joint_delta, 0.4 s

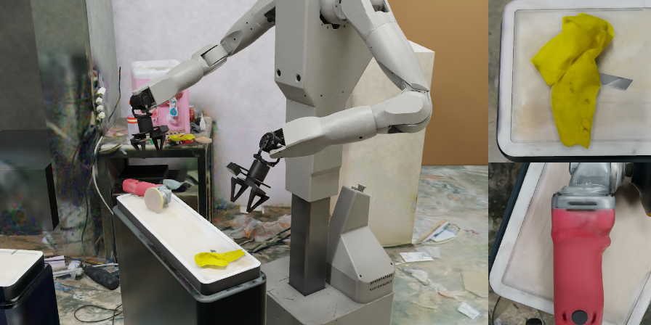R joints -28 -46 45 75 23 8 73, 563 -316 871, -5 26 -96, 93 36 5, 89. L joints 4 48 -38 -102 74 31 -41, 510 268 864, 55 0 -83, -1 -100 -1, 89. Torso joints -135. Base. Camera 1325 1559 1559, -51 -79 -34, -84 54 0

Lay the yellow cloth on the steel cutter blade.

done
